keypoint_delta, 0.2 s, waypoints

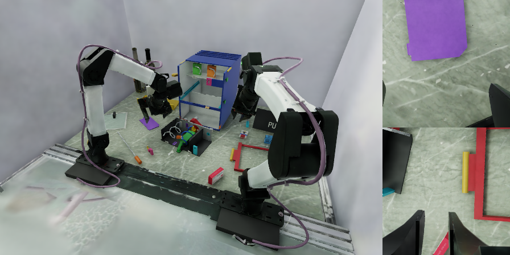R 175 411 657, 2 76 65, 93 22 -29, 16. L -182 549 870, -36 75 56, 86 2 52, 86. Camera 627, 0 58 82, 100 0 0

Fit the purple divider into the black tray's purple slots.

R500500499504502499496500502 L493526515481491510484490489
